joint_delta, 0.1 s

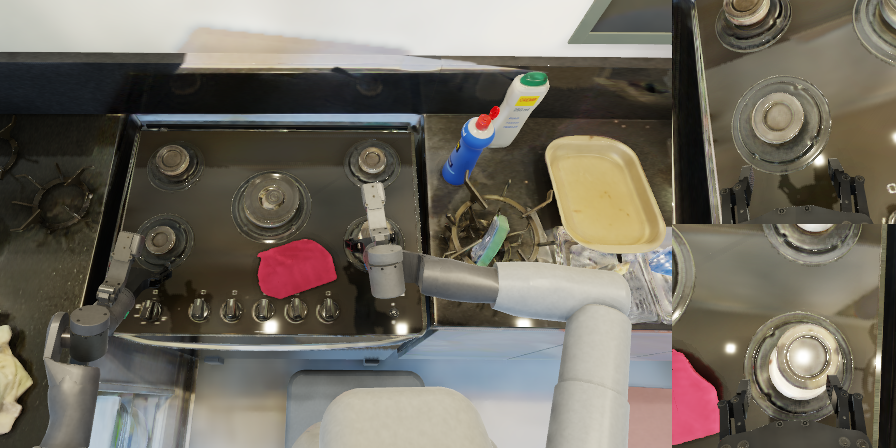R joints 76 23 -93 -103 132 13 -78, 458 -2 43, 53 5 -85, 14 -99 4, 72. L joints 46 59 -40 -112 -50 44 -12, 396 482 40, 69 -1 -72, -18 -97 -16, 72. Camera 119 70 982, 37 0 -93, 1 -100 0

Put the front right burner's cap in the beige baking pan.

R519468462553519376487501 L400426587463440516674501
